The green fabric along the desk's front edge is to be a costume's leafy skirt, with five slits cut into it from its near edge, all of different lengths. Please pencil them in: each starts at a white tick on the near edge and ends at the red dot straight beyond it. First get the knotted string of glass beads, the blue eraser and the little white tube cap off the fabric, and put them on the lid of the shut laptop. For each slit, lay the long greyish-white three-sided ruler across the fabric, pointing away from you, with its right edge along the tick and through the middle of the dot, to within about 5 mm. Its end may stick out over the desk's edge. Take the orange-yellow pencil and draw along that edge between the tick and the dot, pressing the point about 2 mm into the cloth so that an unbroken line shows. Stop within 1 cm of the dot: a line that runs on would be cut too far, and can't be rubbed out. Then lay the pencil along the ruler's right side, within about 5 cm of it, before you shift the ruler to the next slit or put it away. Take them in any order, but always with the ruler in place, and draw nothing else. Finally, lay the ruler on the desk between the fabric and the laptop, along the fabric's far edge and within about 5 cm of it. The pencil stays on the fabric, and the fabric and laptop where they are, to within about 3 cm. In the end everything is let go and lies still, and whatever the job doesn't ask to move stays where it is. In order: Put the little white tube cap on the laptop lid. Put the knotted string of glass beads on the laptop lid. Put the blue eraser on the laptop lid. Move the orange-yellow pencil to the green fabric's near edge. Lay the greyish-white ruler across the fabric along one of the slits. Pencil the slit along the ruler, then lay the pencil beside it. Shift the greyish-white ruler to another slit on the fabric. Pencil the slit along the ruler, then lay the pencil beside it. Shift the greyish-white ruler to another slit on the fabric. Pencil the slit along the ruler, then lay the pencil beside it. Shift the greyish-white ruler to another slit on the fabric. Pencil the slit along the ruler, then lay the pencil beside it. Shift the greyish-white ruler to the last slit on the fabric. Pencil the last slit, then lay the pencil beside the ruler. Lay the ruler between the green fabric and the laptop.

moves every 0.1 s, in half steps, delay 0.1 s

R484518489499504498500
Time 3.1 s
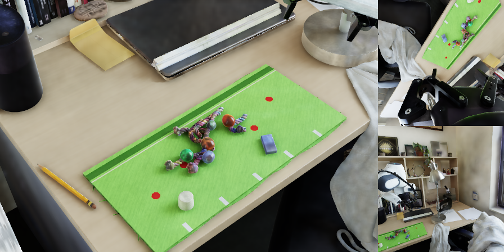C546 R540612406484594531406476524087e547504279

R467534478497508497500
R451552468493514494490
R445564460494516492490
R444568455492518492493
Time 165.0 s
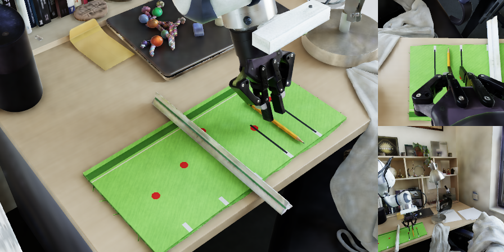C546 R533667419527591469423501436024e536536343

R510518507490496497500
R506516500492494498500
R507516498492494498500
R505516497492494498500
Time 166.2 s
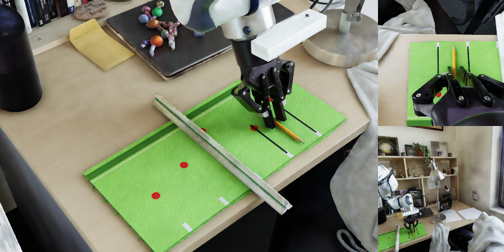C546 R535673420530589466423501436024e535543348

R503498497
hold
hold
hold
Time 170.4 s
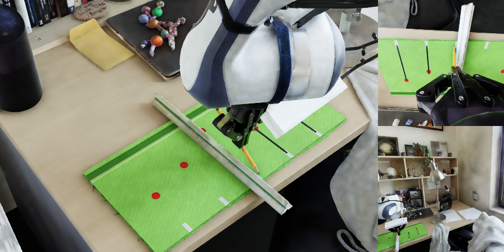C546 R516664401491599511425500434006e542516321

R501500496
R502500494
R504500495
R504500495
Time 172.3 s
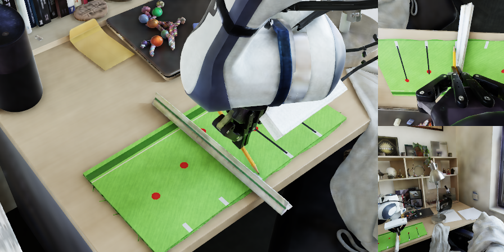C546 R516665401491599511424501435006e542516321

R483516522
R480516528
R479514530
R479514531
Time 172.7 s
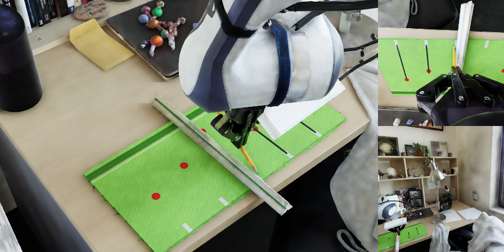C546 R516665401491599512424501435006e542516321

R479514531
R479516531
R479516531
R479516530
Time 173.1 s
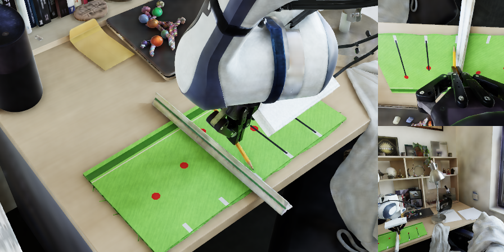C546 R514665404491599512424501435006e541517322

R479516530
R479516530
R477514529
R477514529
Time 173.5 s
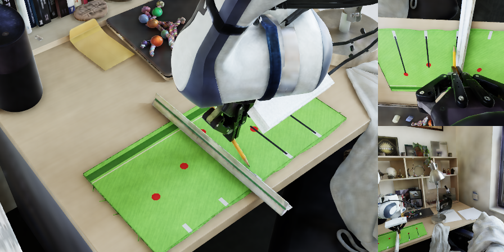C546 R512665405491599513424501435006e540517323

R478516527
R480516528
R480516528
R480516528
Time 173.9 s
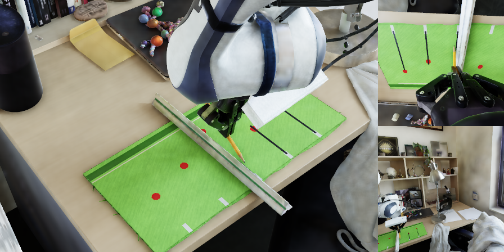C546 R511665407491599513424501435006e540518325

R480516528
R480516528
R478516527
R478516527
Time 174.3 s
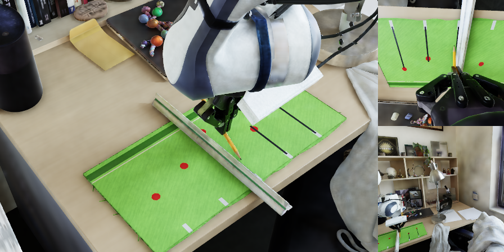C546 R509665409491599513424501435006e539519326

R478516527
R480518528
R480518528
R480518528
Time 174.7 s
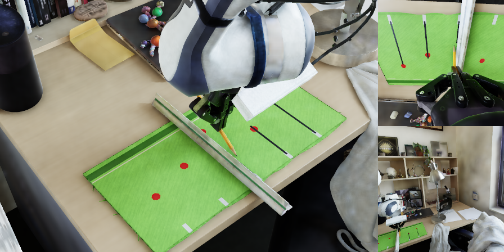C546 R507665412491599513424501435006e538520327

R480518526
R480518526
R478518525
R478516527
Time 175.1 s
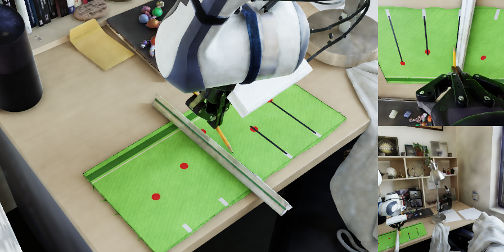C546 R506665413491599513424501435006e538521328

R477516529
R477518529
R478518527
R480518526
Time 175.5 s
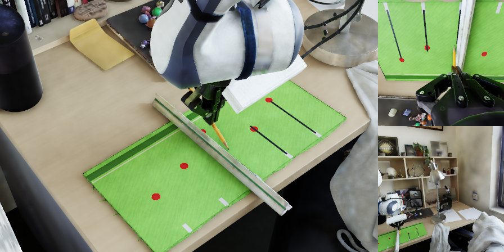C546 R504665415491599513424501435006e537522329

R480518526
R480518526
R480518526
R478518525
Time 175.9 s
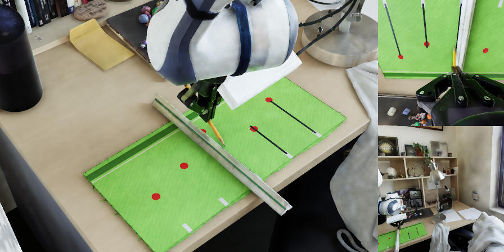C546 R503665417491599513424501435006e536523330

R478518527
R478518527
R478520527
R480520528
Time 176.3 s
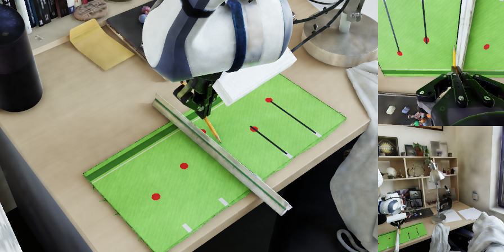C546 R501665419491599513424501435006e536524331

R480520526
R480520526
R480520526
R478520525
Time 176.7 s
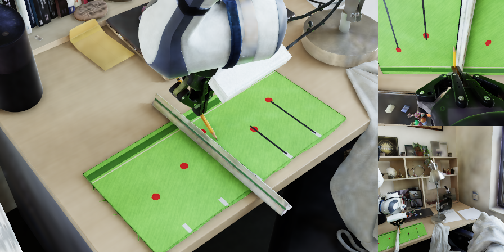C546 R499665421491599513424501435006e535525332

R478520525
R478520527
R478520527
R478520525
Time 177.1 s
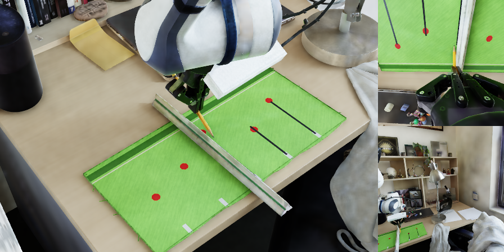C546 R498665423490599513424501435006e534526333

R478520525
R480520526
R486510521
R491498516
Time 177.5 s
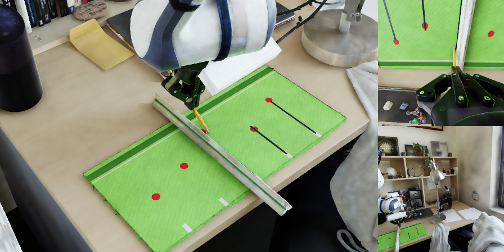C546 R496665425490599513424501435006e534527334

R494488513
R497480510
R496484507
R496488505
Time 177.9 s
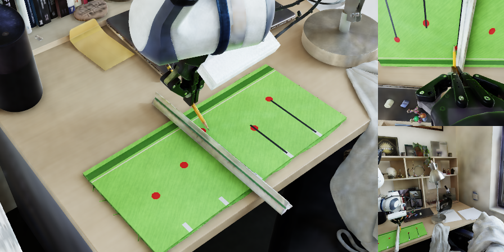C546 R496664426491599513424501435006e534527334

R497494503
R497500503
R497502503
R497502503
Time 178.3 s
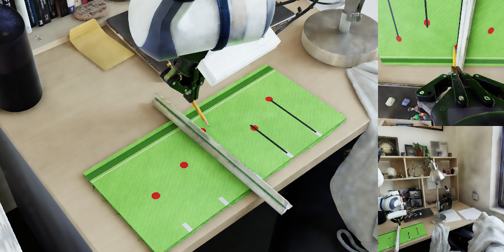C546 R496662426491599513424501435006e534526333

R497500503
R496502505
R497504503
R495504503
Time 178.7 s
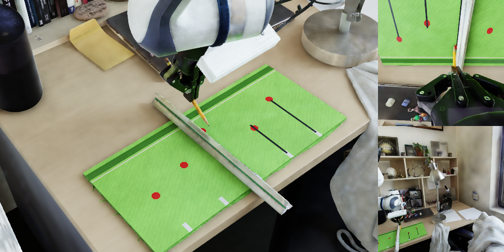C546 R496662426491599511424501435006e534526333

R496506501
R496506501
R496506501
R498504501
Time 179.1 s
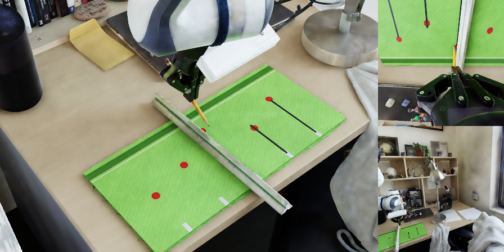C546 R496662426491599511424500435006e534526334

hold
hold
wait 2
R517498490488500490494
R538498484474500480494
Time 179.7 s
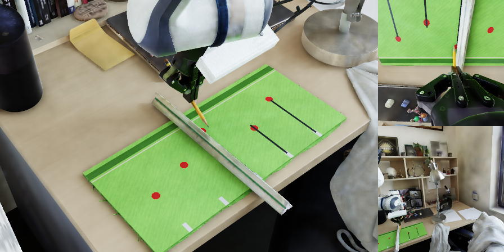C546 R496663426491599510424500435006e534527334

R559502469468500472494
R573506460469498469494
R567512460475498472494
R571516455475498472494
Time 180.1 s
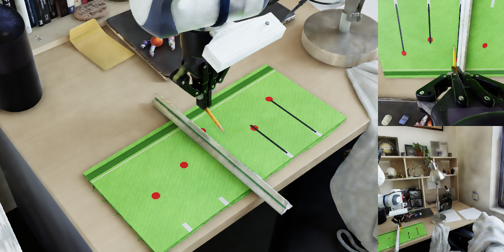C546 R503663420502600494424498435006e533527334

R572516451475498472494
R568514457476498473494
R563516461478498475494
R555516467480498476494
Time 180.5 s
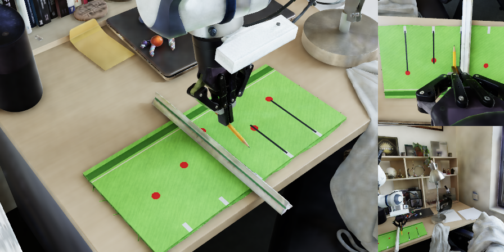C546 R512665413513597481424497435006e533528335

R547516474483498479494
R539516480485498479494
R533512484488498482494
R527508493494498486494
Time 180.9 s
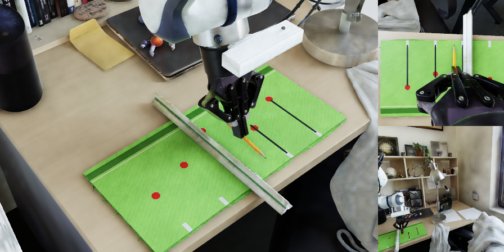C546 R518668408521594471424497435006e532530337

R519510499495498488494
R516512502497498489494
R513514504496498491494
R513516504496498491494
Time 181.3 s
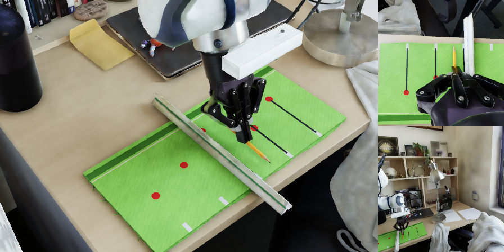C546 R519670407524592469424497435006e531532339

R513518504496498491494
R513514504496498491494
R512508503498498491494
R511502505500498492494
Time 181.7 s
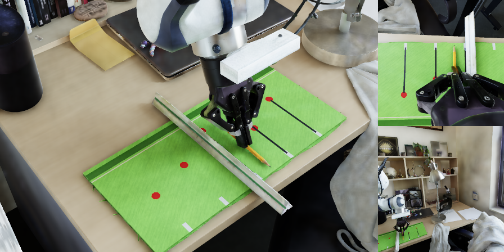C546 R519672406525591467424497435006e530535341

R511498505500498492494
R512498503502498492494
R512498503502498494494
R510500503
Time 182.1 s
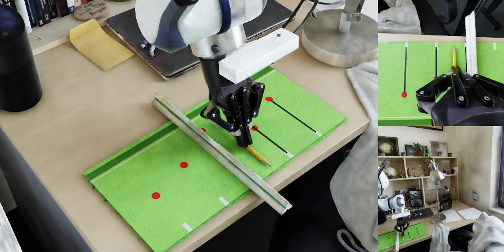C546 R520672407526591467424498435006e530535341

R508500500
R504500501
R502498501
hold
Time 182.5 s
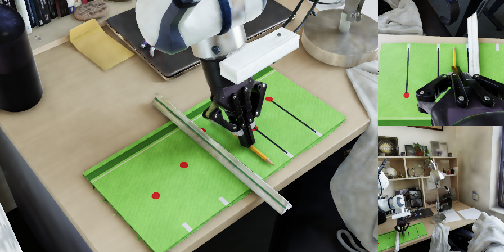C546 R521672407528590467424500435006e529535341

hold
R501500498500500500514
R501500498500500500514
R501500498498500499513
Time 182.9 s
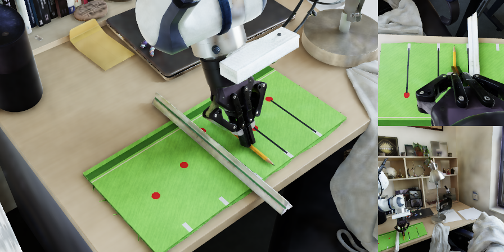C546 R521672407528590467424500435016e529535341

hold
R496474499507500506500
R493448502513500512500
R476440497525500522500
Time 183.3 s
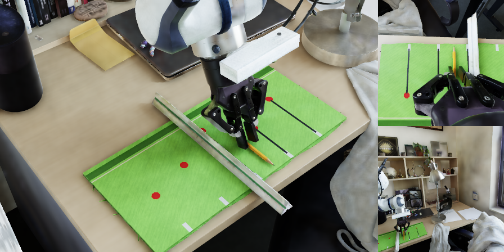C546 R521671407528590468424500435020e529534340

R463440485532500528500
R448456469534500534507
R441472459534500536507
R455482459525500530505
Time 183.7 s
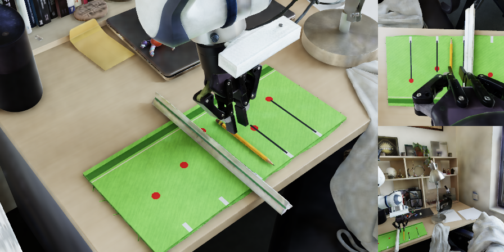C546 R515665410518597482424502435025e531527334

R465496461522500527500
R471504469522500525500
R474508474520500524500
R484504477516498519500
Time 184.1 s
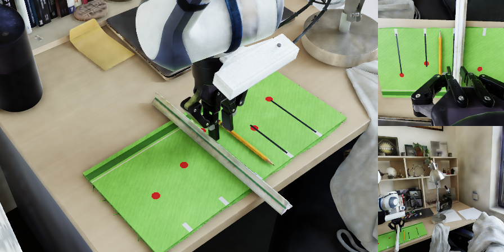C546 R508666407508599493424502435027e533523329

R493502481511498513500
R497500487507498510500
R499502489506498510500
R501506490506498510500
